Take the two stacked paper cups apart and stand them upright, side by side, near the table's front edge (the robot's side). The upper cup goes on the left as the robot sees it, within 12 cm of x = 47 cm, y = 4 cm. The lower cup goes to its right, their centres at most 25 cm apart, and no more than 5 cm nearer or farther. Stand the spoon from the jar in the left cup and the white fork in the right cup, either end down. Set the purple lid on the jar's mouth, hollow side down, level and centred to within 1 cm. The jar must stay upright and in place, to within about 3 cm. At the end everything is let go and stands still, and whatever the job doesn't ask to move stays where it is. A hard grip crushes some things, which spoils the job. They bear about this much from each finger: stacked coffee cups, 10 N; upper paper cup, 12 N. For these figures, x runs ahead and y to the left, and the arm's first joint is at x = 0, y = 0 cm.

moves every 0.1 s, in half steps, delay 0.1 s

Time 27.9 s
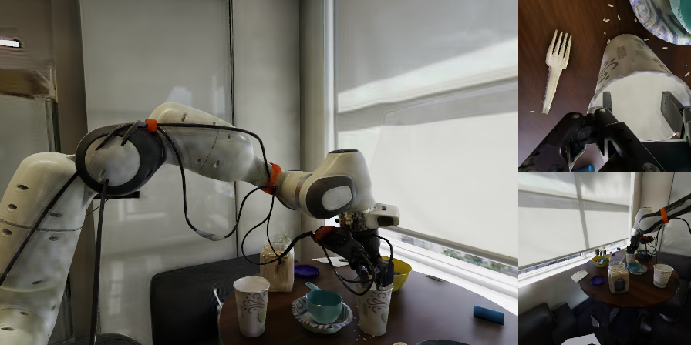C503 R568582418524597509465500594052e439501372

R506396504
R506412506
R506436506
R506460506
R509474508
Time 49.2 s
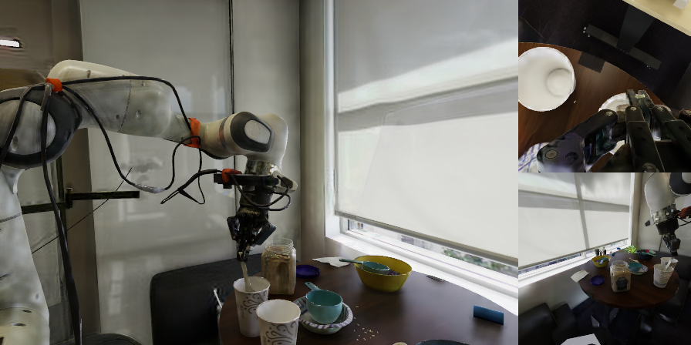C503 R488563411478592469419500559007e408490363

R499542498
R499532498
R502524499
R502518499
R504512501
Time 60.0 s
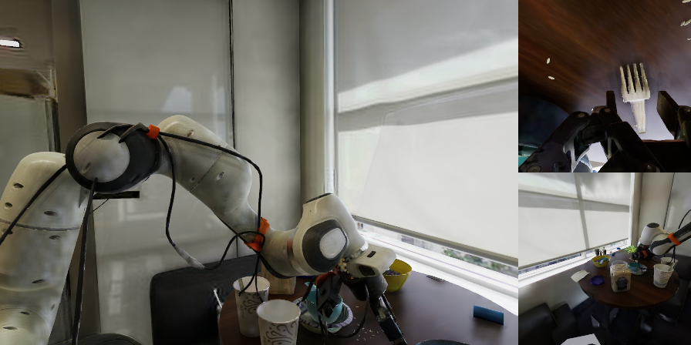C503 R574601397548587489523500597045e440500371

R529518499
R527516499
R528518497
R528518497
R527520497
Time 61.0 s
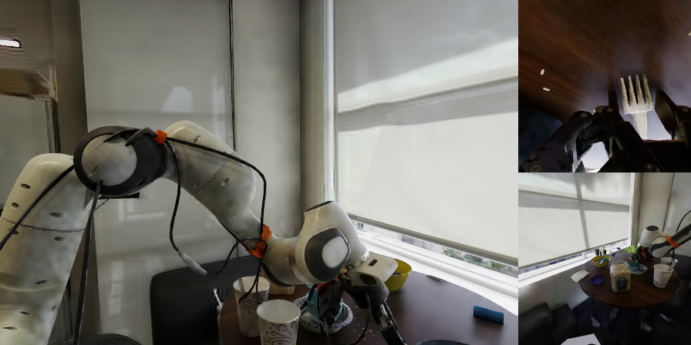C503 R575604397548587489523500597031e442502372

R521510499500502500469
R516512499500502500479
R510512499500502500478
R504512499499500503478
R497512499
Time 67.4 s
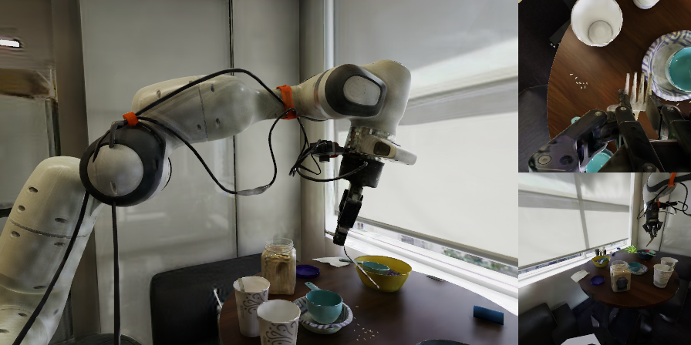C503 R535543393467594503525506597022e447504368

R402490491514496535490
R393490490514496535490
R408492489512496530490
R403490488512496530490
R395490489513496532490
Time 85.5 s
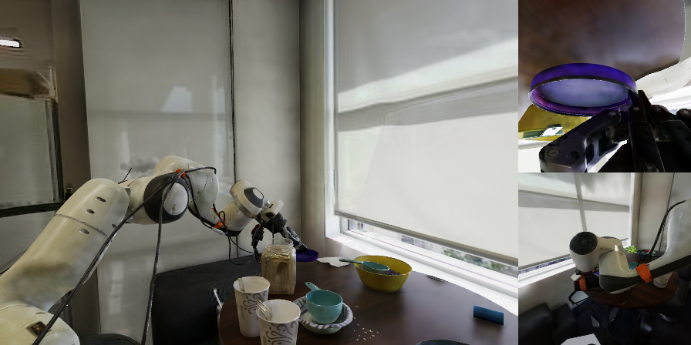C503 R542589515572570496507498600003e433525416

R482494485494500508497
R483492487496500506497
R486490490
R489494493
R492500494
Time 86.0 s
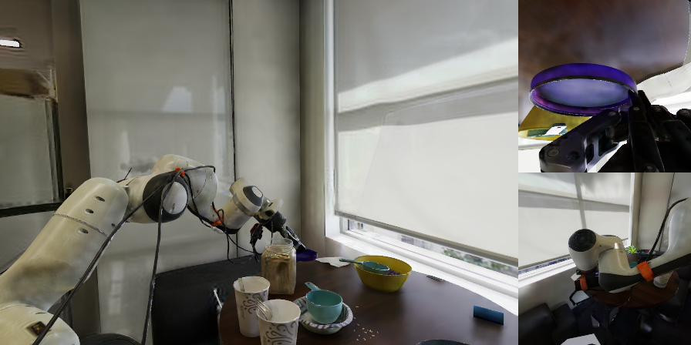C503 R540588514570571495507500600003e433524416

R496504495
R499506496
hold
hold
hold
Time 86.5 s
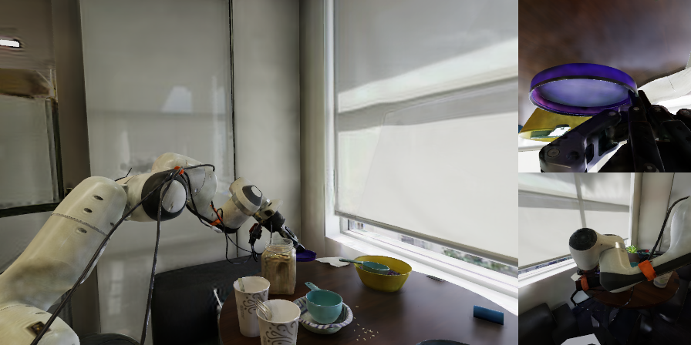C503 R539588513569572494507501600003e432523415

R501496504
R501496504
R503498503
hold
hold
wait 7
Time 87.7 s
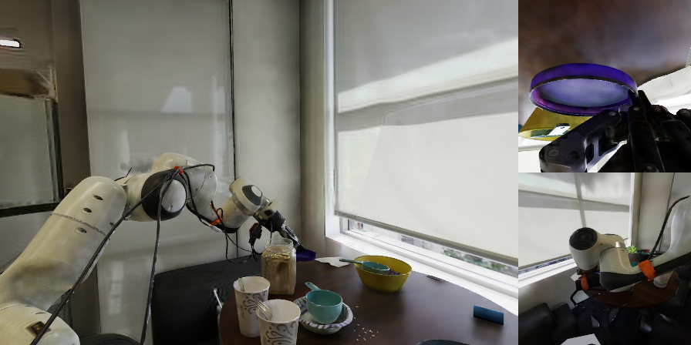C503 R540588514569572495507500600003e432522415

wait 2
R497458499
R494412496
R489370491
R484344482
R468342467495502504497
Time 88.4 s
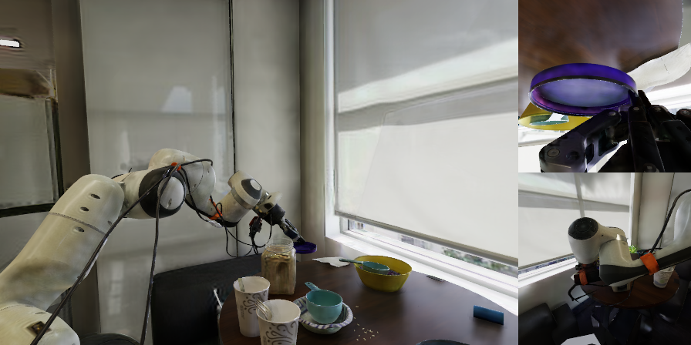C503 R540575514571570497507497600003e430519413

R453352455494502506497
R438394441494500506497
R426434432494500506497
R422470425492498509497
R418494414492500507497
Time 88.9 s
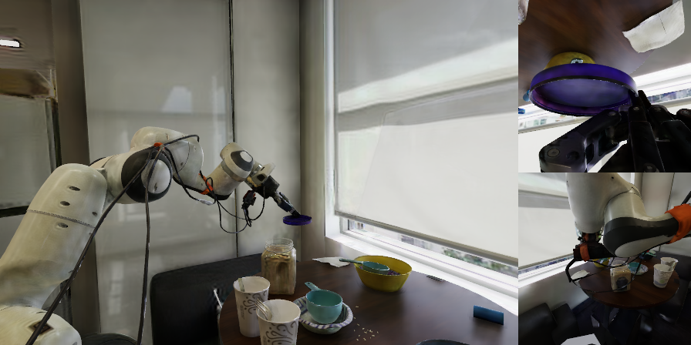C503 R532554507571570497507497600003e425509405

R416504406491500505497
R428506419494500502497
R430510424
R434512429
R438516436
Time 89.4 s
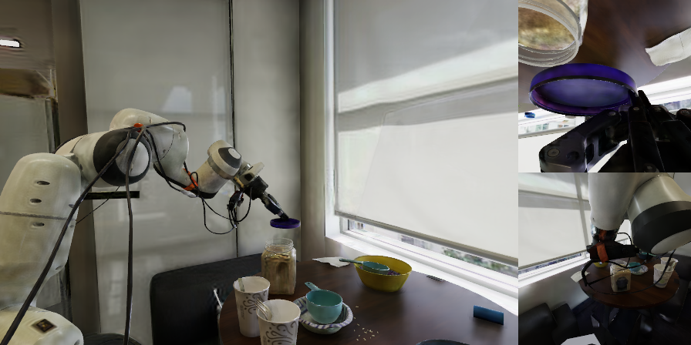C503 R521556495569572494509500600003e418500394

R445518443
R458512457
R468514468
R478514478
R483510487
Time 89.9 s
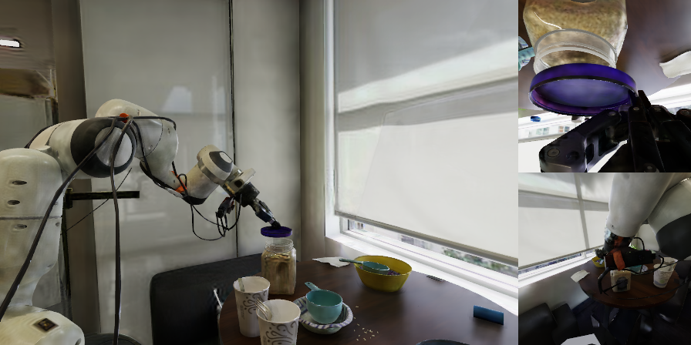C503 R514561488568573494508500600003e415496386

R489510493
R493506498
R494504500
R496498501
R496498501
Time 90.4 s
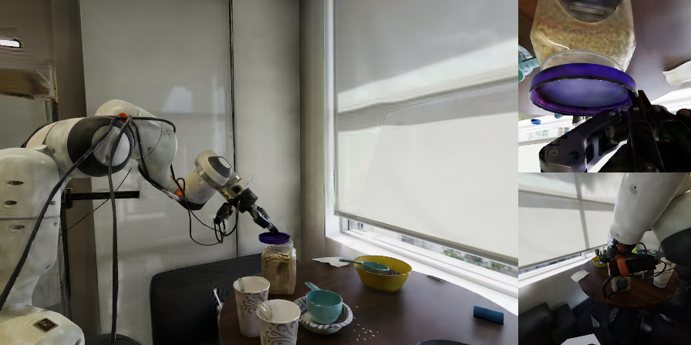C503 R513565487568573494508500600003e414495385

R498498501
R499498503
R498502501
hold
hold
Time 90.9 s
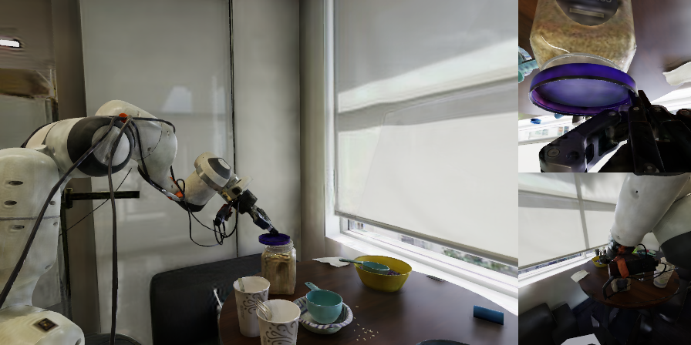C503 R513565487569572494508500600003e414495385

R498502501499498498515
R498502501499500498515
R498502501499500498513
hold
R501502496
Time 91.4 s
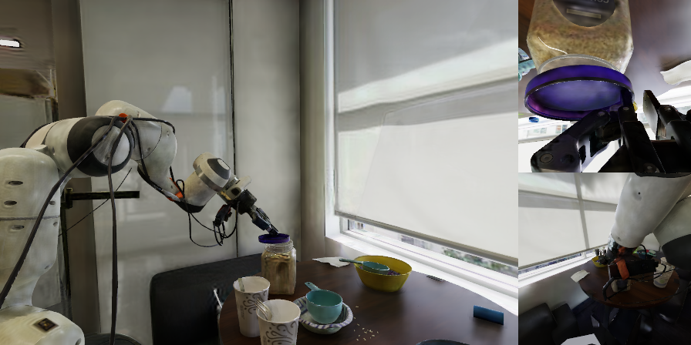C503 R513565488570572495507499600018e414495385

R501502496
R501502496
R501502496
R501502496
R501502496
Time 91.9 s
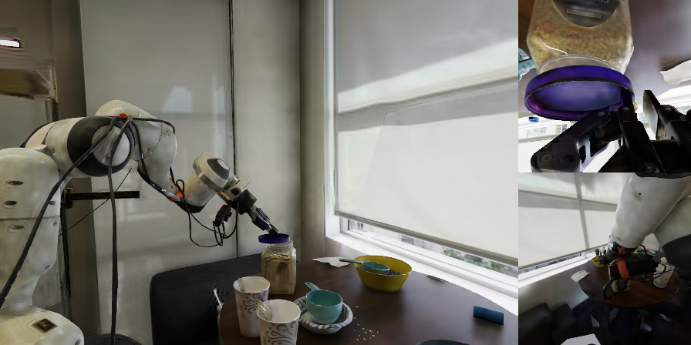C503 R513565488570572495507499600018e414495385

R501502496
R501502496
R501502496
R501502496
R501502496
R501502496
R501502496
R501502496
R501502496
R499478496496500501500
R496456495494500500500
R488454496480496496510
R479454501466490494510
R473460507457486491508
R470466512451484491500
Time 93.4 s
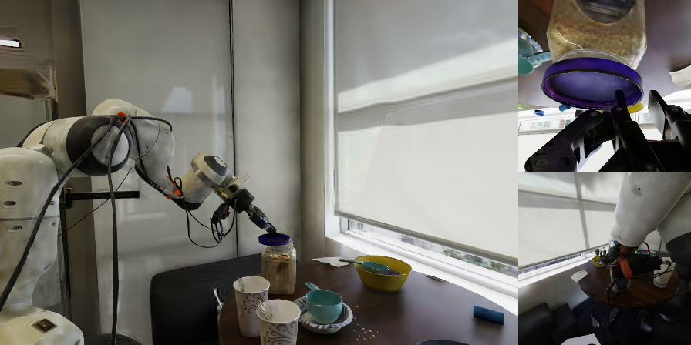C503 R510563484571570487506511599028e413495386

R470474518448482490500
R474480522447482488500
R477482525447482488500
R479484524447484488500
R478482522446484491500
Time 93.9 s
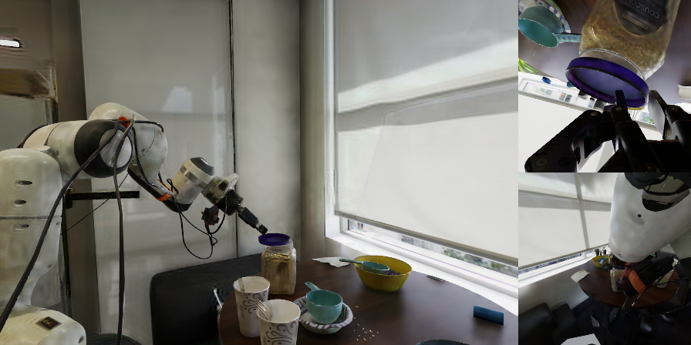C503 R503563483577559474499541591028e411497390

R476482523446484491500
R476480523446484491500
R476482523446484491500
R480482522446484491500
R482484521446484491500
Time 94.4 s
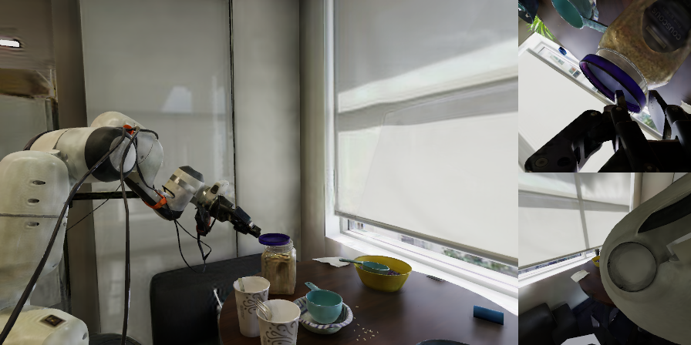C503 R498564482582544464495568573028e410499395

R486486520446484491500
R487490517446484491500
R487492513446484491500
R488494508446486491500
R489496506446486489500
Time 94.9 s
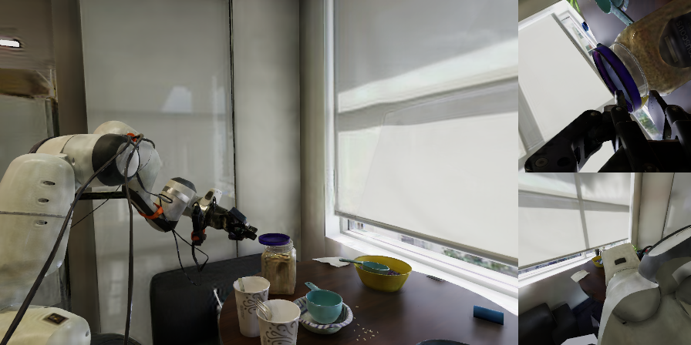C503 R496564482588527461494588548028e409502400

R491496505446486489500
R493496504446484491500
R494498502446486491500
R495492504460488494500
R497492503462490494500
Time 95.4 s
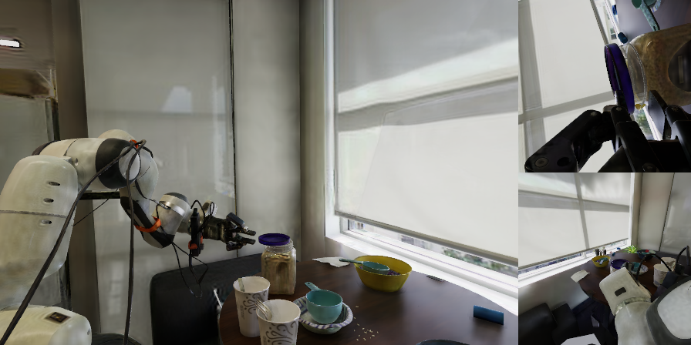C503 R495567480592510463497598519028e408503403

R499490503460490493500
R499490504464490493500
R498490507475494496500
R497486509484496497500
R496482512491498497500
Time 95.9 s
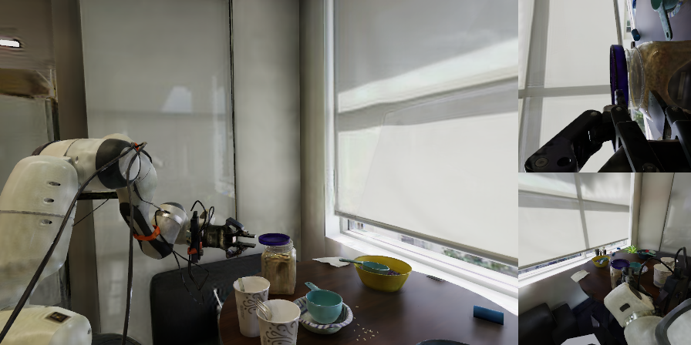C503 R495569479594502466499600503028e407503403

R496480514493500498500
R496480514493500498500
R496482514
R500486513
R501492510
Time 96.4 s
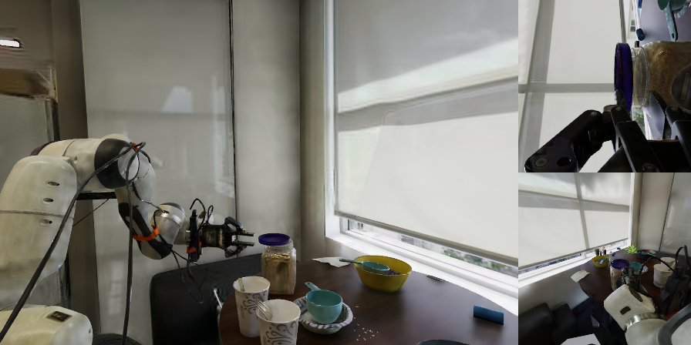C503 R494566480594500467500600499028e407503403

R504498505
R503502503
R503506501
R501506502
R500506500
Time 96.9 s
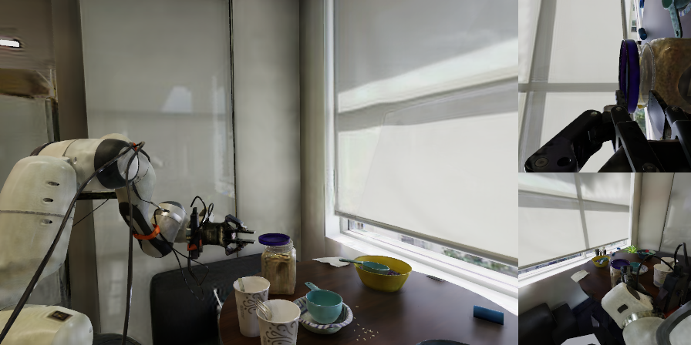C503 R495566481594499467500600499028e406504404

hold
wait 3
R508498493
R518498490
R527496485
R534496482
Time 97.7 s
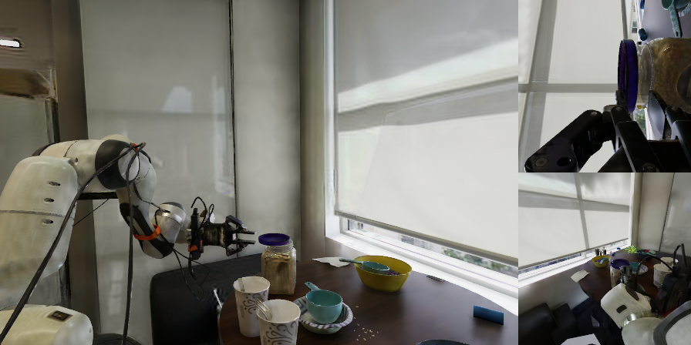C503 R496566480594499466501600499028e407504404

R533496485
R530498490
R521500495503494503500
R515502499503494503500
R509504503503492503472
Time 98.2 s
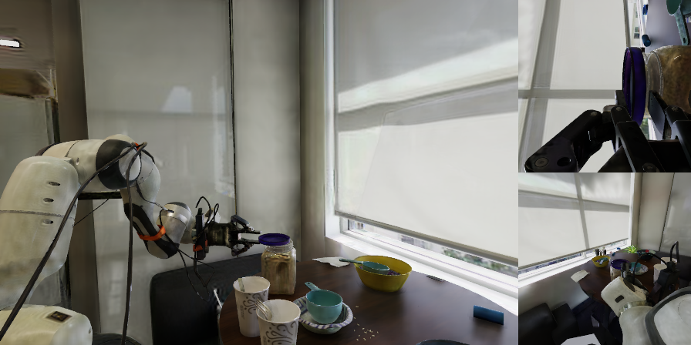C503 R500565477593498463502600499028e408504404

R508504504503492503472
R508504504503492503475
R508504504503492503486
R506504500503494503487
R505504496501496504487
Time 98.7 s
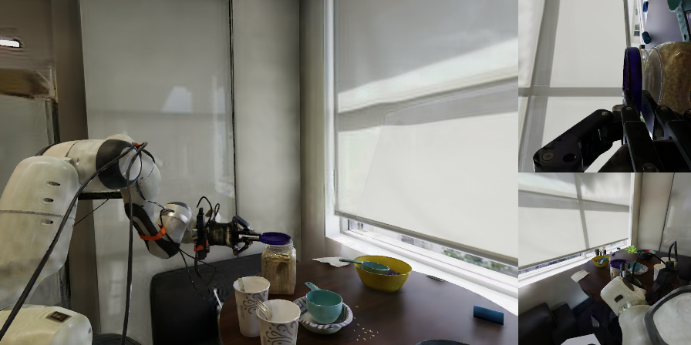C503 R501565478594498465501600499013e408504403

R503504495
R503504495
R503506497
R503506497
R501476497
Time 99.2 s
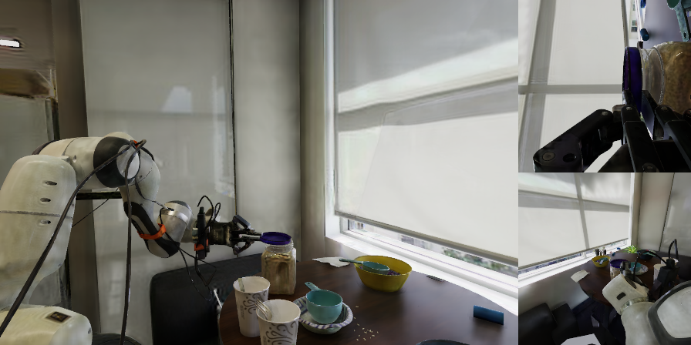C503 R501565478594499467500600500013e408502401

R499448498
R499420498
R496396501
R494414502
R491440505
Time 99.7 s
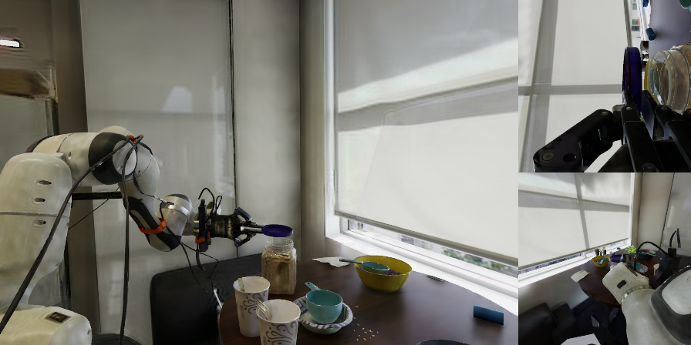C503 R502555477594500467500600501013e408500398

R492468507
R492486509
R492492509
R494492508
R494492506
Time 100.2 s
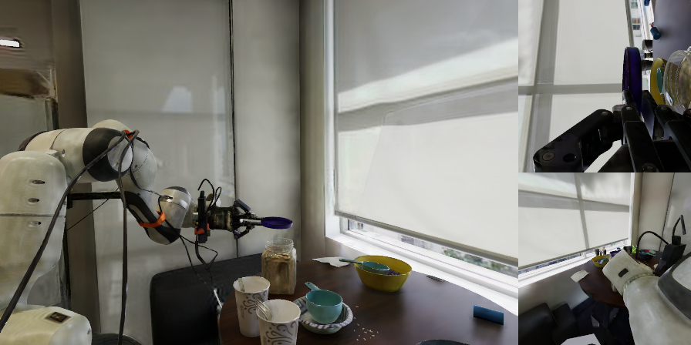C503 R502552477595501468500600501013e407499395

R496492506
R497492503
R499494503
hold
hold
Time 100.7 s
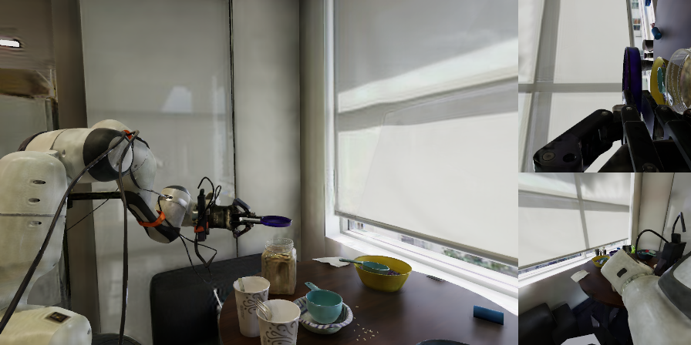C503 R501551478594500467500600499013e407499396

hold
hold
hold
hold
hold
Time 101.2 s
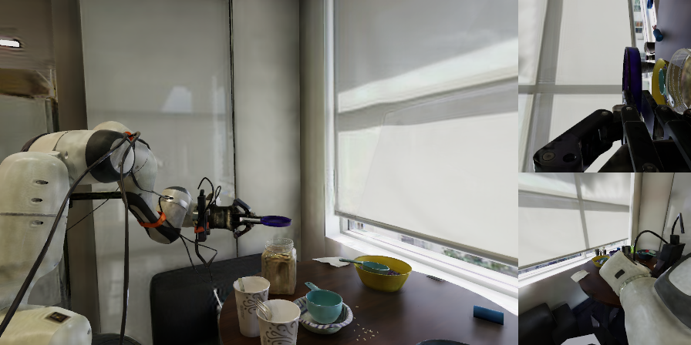C503 R501551478594499466500600499013e407500397

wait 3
R497500497
hold
R499500496
R499500496
R499500496
R499500496
R499500496459500516490
R499500496417500530490
R499498498382500544490
R499498498367500549490
R499498498359500552490
R500498500355500553490
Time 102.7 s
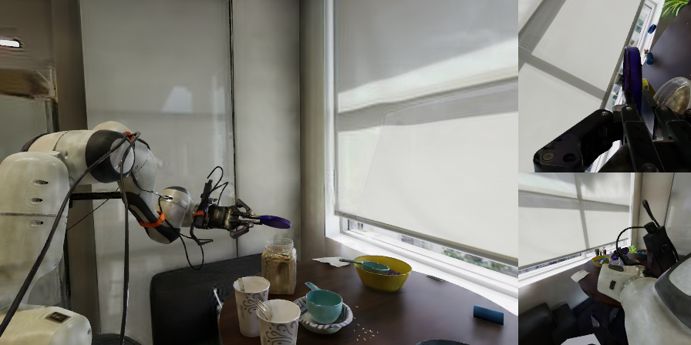C503 R501551478594500466479577439013e407500397

R502498499353500554490
R502498499353500554490
R504498501353500554490
R504500501353500554490
R504500501353500554490
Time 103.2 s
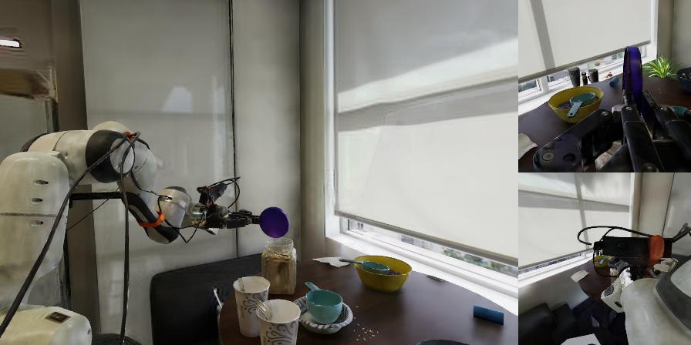C503 R500551478594499467467490406013e407500397

R506500500353502554490
R506500500353502552490
R506502500353502552490
R507502502353500554490
R508504504353500554490
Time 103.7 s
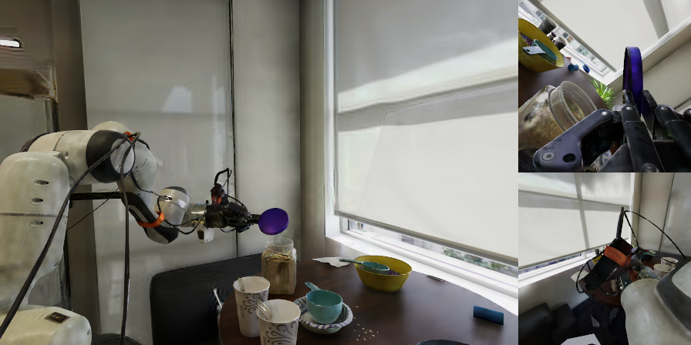C503 R500550477594500466484412456013e407500397

R512518504393502532490
R515528506432502512490
R515538508465500495490
R514532510478498491490
R515528512485498488490
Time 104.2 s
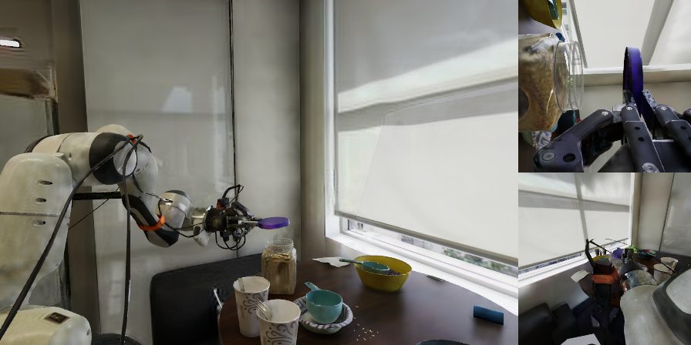C503 R500554477594497465496400499013e408501399

R514522510490496489490
R514518510492496488490
R514516510494496487490
R516518509496496487490
R516520509496496487490
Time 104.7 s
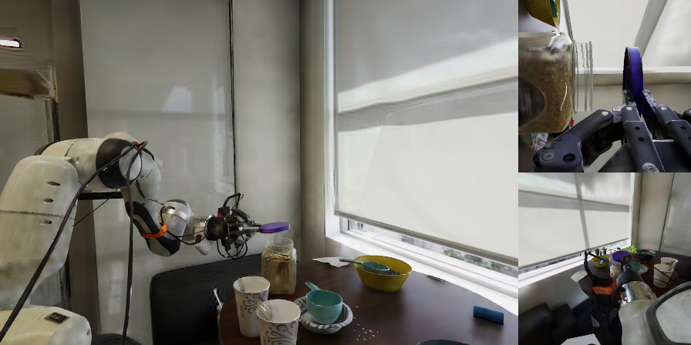C503 R501558478593491465492400504013e409504403

R516516509498496488490
R516510509499496490490
R514504510499496492490
R513500508499496492490
R513500508500496494490
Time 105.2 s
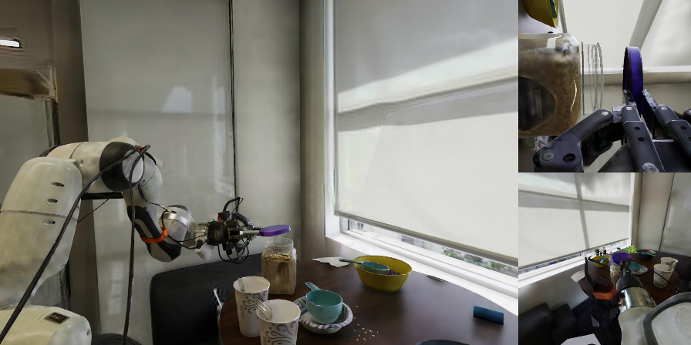C503 R501560478593489466490401505013e409505405

R513500508498496494490
R513502506
R510504505
R506504504
R501502504
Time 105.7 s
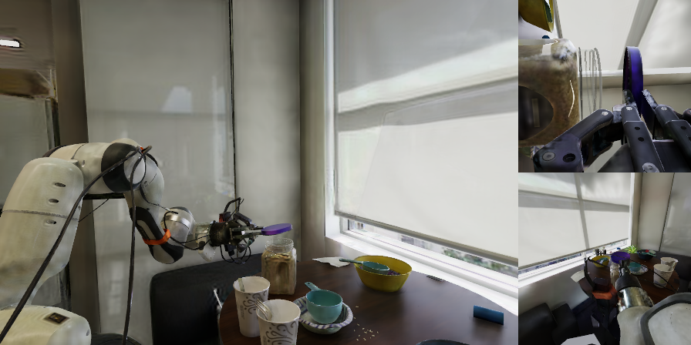C503 R503560478593485467487401505013e410506406

hold
hold
hold
hold
hold
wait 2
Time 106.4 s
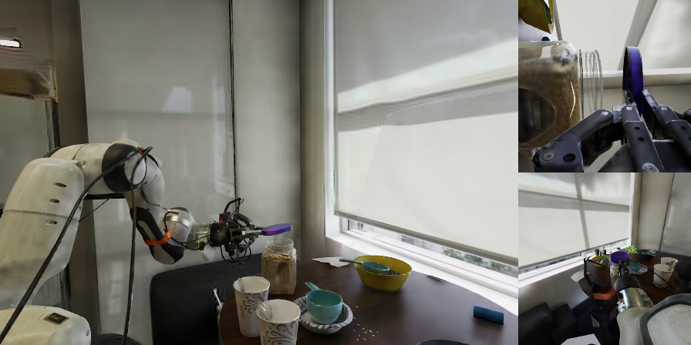C503 R503560479593485467486401505013e410506406

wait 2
R500518500502500506490
R501532502505500509490
R501538504506500511490
R503544501505500509490
R504544499504502507490
R503538497504502505490
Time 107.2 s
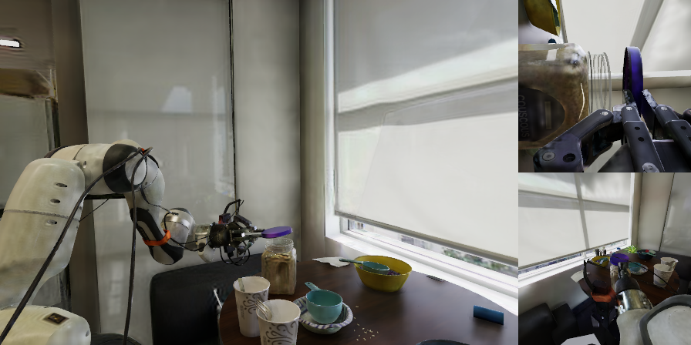C503 R503563480594488468489401504013e410506406

R509530495504502505490
R513524494504502505490
R518518492504502505490
R515516493504502505490
R511516494506502511490
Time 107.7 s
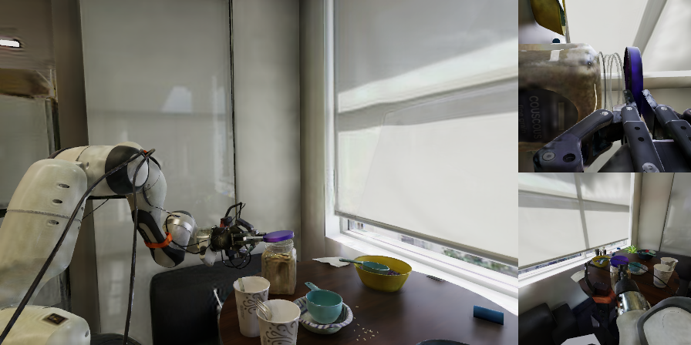C503 R505566479594489468490401504013e411507407

R505516496507502515490
R505518496509502520490
R503518495510502524490
R500514494508502525490
R497510492508502523490
